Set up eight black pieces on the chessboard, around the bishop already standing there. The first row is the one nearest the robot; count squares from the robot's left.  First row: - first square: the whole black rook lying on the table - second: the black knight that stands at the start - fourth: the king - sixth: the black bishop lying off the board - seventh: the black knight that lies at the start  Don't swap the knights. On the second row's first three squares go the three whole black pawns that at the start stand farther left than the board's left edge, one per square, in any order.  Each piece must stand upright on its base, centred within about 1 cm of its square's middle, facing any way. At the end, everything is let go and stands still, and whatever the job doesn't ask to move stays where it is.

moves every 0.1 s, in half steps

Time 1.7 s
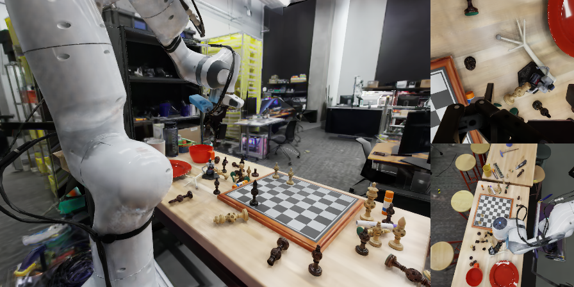C514 R494555456478596515457477587084e453454347

R504504512499498498460
R509508521498494494460
R519518546496488488460
R528528570493484482469
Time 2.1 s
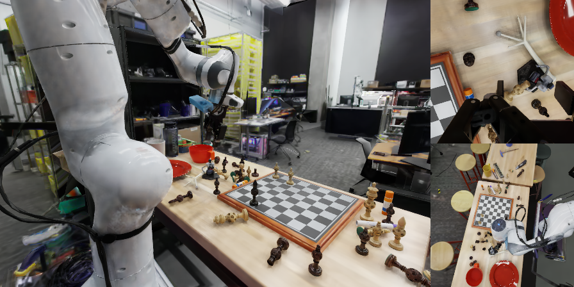C514 R495556458480597514455478586062e454454348

R527528573492484483479
R530532583492486483489
R535534589490486485500
R538536595491484482500
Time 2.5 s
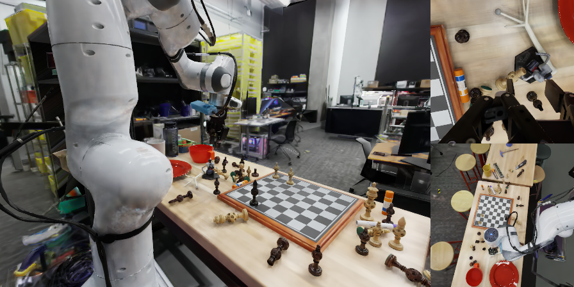C514 R499560469489599508444487582041e462457359

R538538600490484485500
R538542603490486485500
R538544603490486485500
R528534577493492491500
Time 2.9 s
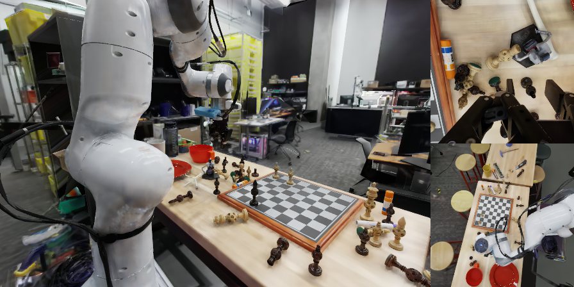C514 R504566482496600503436495577041e470462371

R524536565492494493500
R522536554493498495500
R522534547493498495500
R518534542495500497500
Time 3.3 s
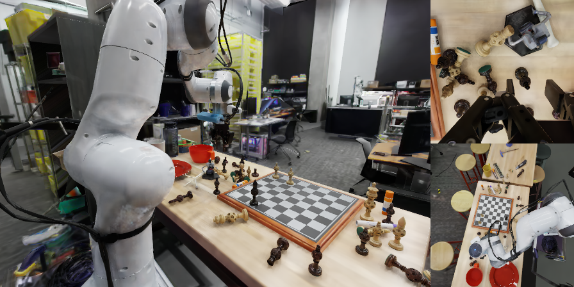C514 R507572490498600502434497575041e475467379

R517528535495500497500
R514522527495500497500
R513518520495500497500
R512514516495502497500
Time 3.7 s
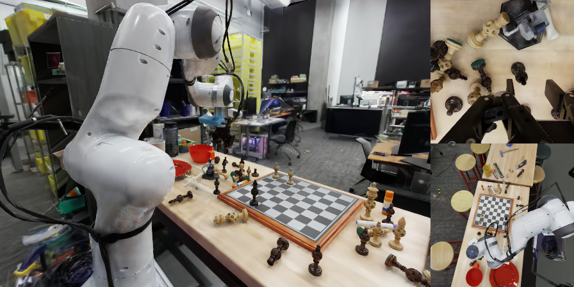C514 R508576494498600502433497574041e478470384

R512514511495502497500
R512514511495502497500
R510514510495502497500
R509512508495502497500
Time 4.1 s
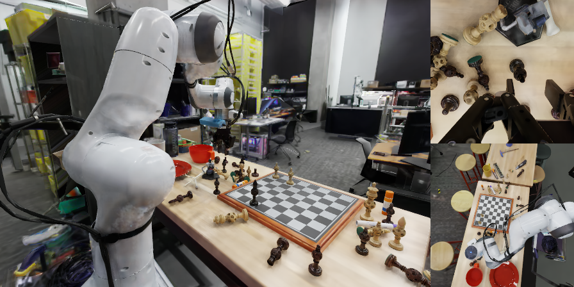C514 R509578496498600502433498574041e479472386

R509508505495502497500
R508504501495504497500
R506500498495504497500
R506500495495502497500
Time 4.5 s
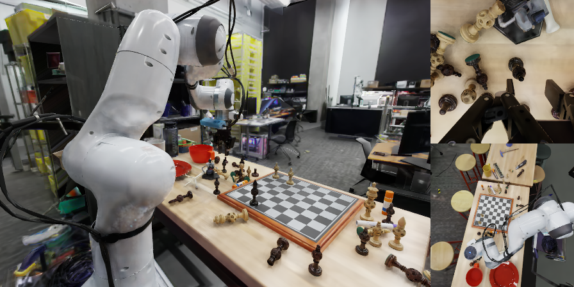C514 R509579497498600502433498574041e480473387

R506498495
R505500493
R505500496
hold
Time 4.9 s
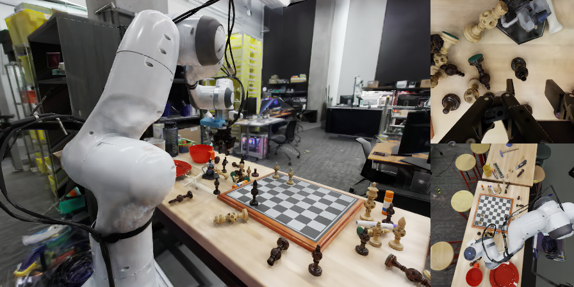C514 R510578497500600500433500575041e479473388

hold
hold
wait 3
R500522500
R500540500
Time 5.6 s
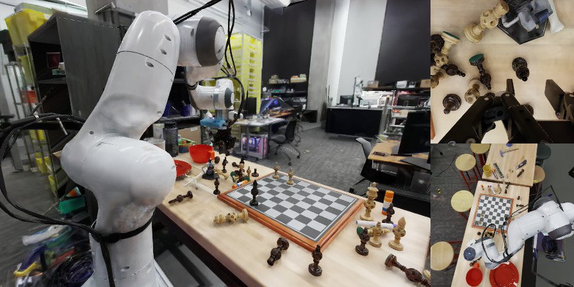C514 R510580497500600499433501575041e480474388

R501542502
R502546503
R502542506
R502536506506500498500
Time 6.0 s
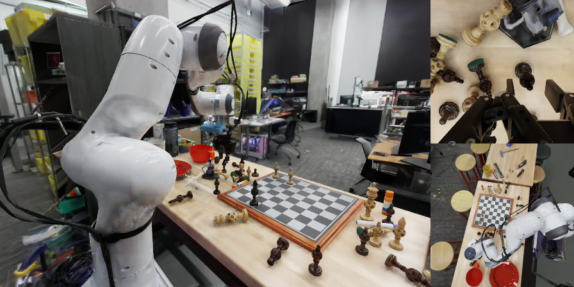C514 R511586496499600497433502575041e481476390

R499530506506500498500
R498524504506500498500
R498520501
R497520500
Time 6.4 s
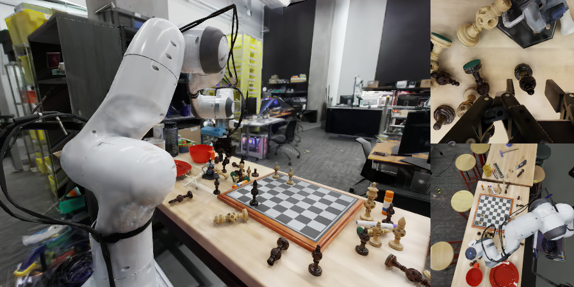C514 R511589497499600498433501575041e481477391

R499522498
R499518498
R499516498
R500514500
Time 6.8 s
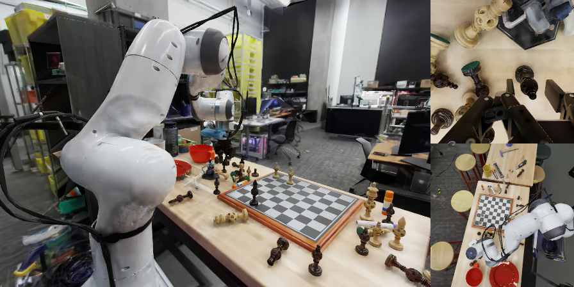C514 R511591497500600498433501575041e482478392

R500510500
R497506500
R497504500
R497504500
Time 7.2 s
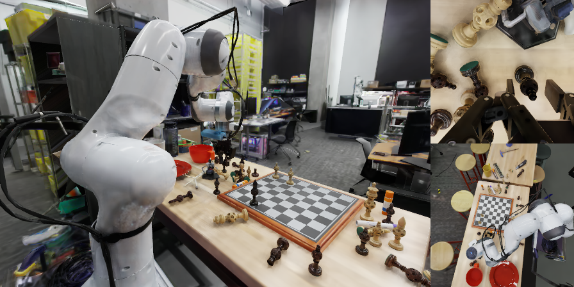C514 R511592497500600499433501575041e482478392

R498502497
R499500496
R501496494
R501494494
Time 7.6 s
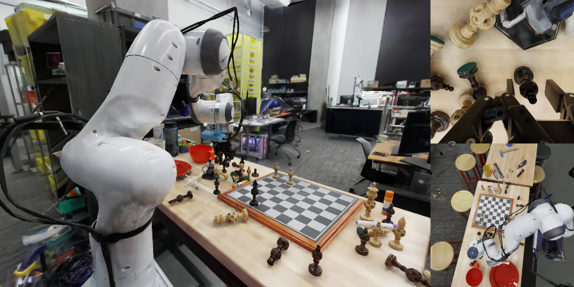C514 R510593497500600500433500575041e482478392

R501492494
R499494496
R499496498
hold
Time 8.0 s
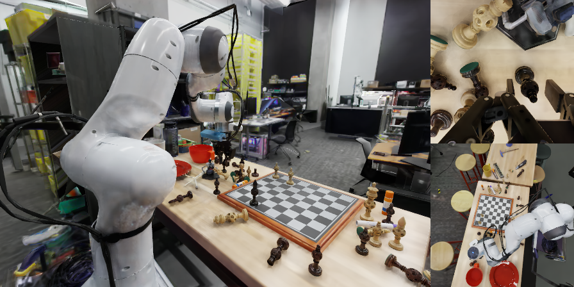C514 R510592497501600500433500575041e481477391

hold
hold
hold
R501502502498500501460
R501502502498500501460
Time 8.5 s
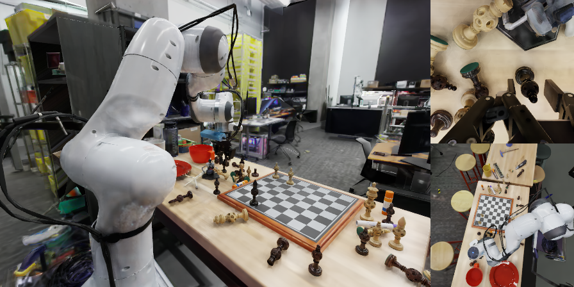C514 R510592497501600500433500575039e481477391

R501502502498500501461
R501502502498500501471
R501502502498500501479
R501502502498500501479
R501502502498500501479
hold
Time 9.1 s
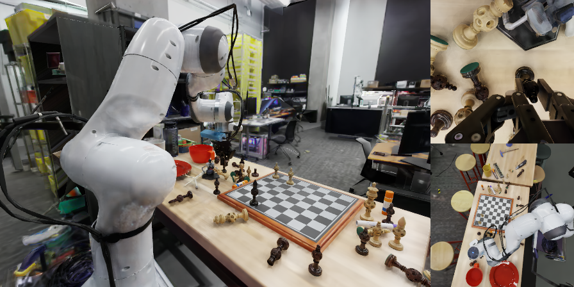C514 R510592496501600500433500575021e481477391

hold
hold
hold
R500482503
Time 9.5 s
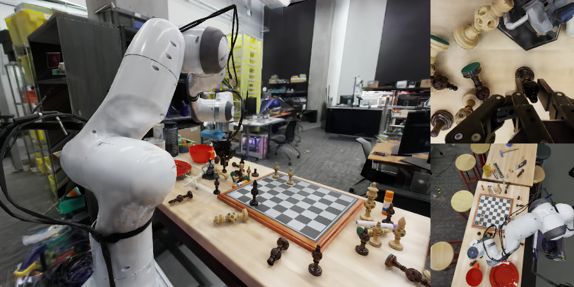C514 R511592496500600499434501575021e481477392

R500462503
R497422502
R496388501
R490372497
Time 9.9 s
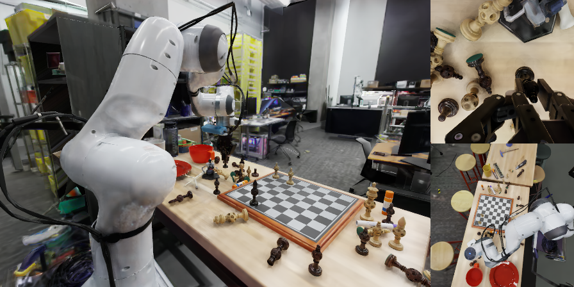C514 R512584498501600498434502575021e481476390

R488370494
R485398491
R485428491
R487462493504498505490
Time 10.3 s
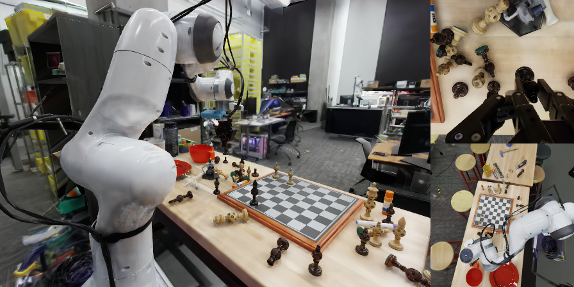C514 R512569498502600499435502576021e478472387

R487484493502498506490
R488494494502498506490
R489494493502496506490
R489494493502496506490
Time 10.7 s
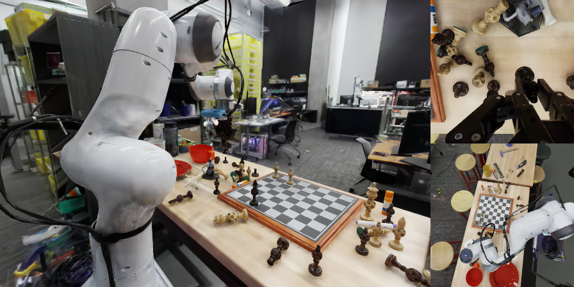C514 R512568498502600499435502576021e478472386

R489494493502496506490
R492494493
R494494492
R497494492
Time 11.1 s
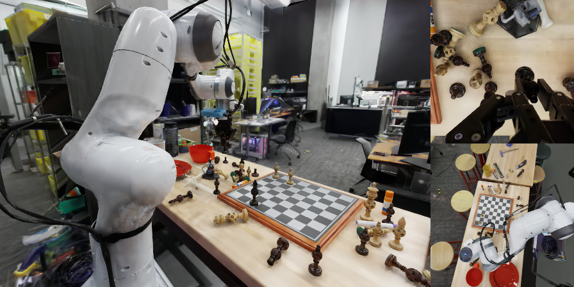C514 R511568498499600500434500575021e478472386

R497496492
R498498494
R498500497
hold
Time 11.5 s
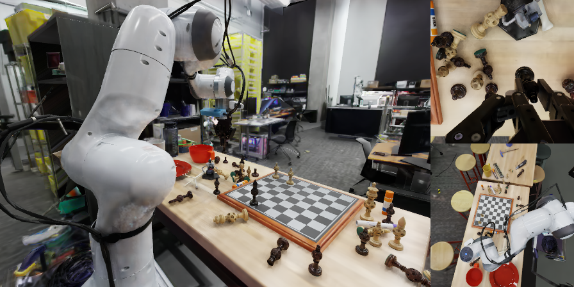C514 R510567497499600500433500575021e478471385

hold
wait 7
R505492491
R511482478
R520476451
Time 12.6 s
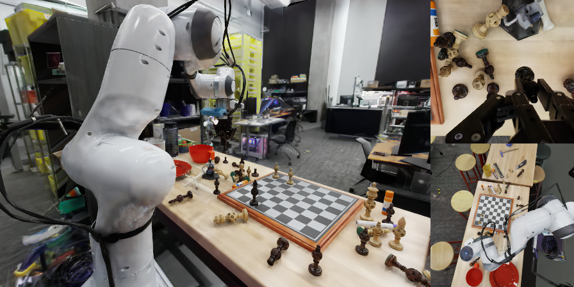C514 R511566496499600500434500575021e477470384

R526474426
R525478419
R526490410
R526504408
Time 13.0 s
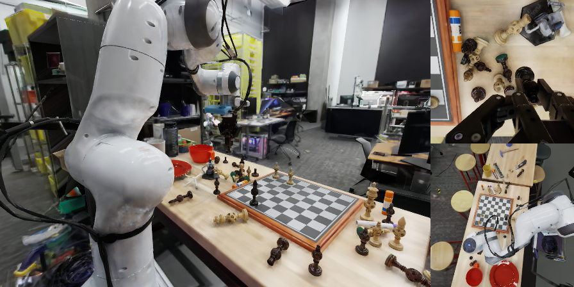C514 R516564485499600499434500575021e476466377

R528516404
R523516426
R523516426500500497490
R523516423
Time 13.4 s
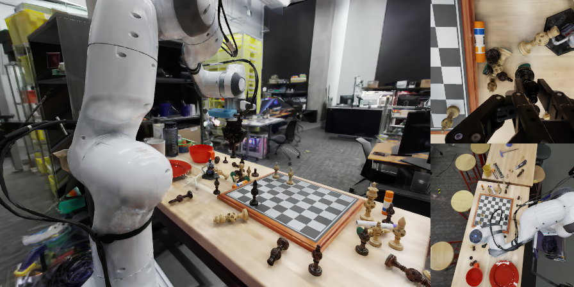C514 R520566475499600498434500575021e474462372

R525516416
R521512433
R524510430502498499490
R524512427
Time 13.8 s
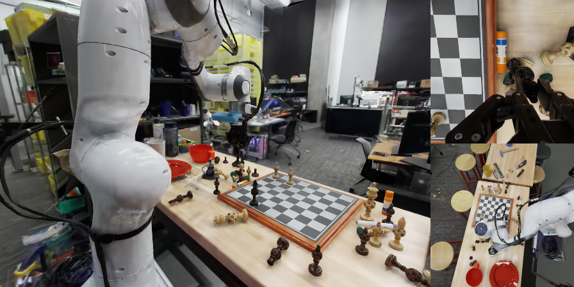C514 R524570462499600497435501576021e471460366

R528514419500498500490
R523510436
R523510433
R525512432
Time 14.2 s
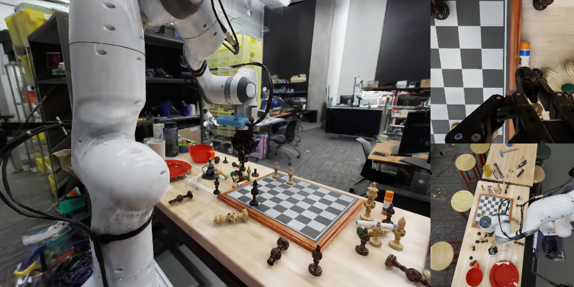C514 R528572451498600496435502576021e470458362

R527514422
R523510439502498499490
R523510436
R523510433
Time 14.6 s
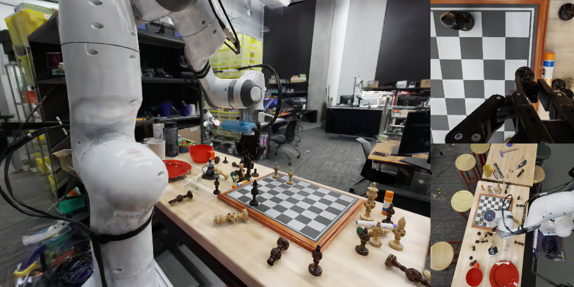C514 R532575440497600495435502576021e468457358

R529512424500498497490
R524508440
R525510439
R525512442
